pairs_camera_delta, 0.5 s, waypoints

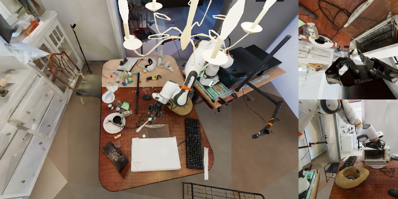R 15 149 1032, -48 81 32, 72 58 -39, 44. Camera 1195, 0 -55 -84

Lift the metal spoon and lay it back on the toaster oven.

position x=-111 y=-44 z=+170 rotation rx=+0.8 ry=+4.0 rz=+7.0 grip=-40
